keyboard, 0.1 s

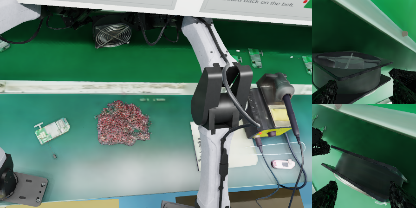R 36 603 526, -77 56 30, 61 50 62, 57. L -68 593 523, 57 66 48, 63 -73 27, 59. Camera 718, 18 91 37, 98 -19 0

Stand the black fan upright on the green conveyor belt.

R> d5 w6 e1 x1 L> a5 w2 x1
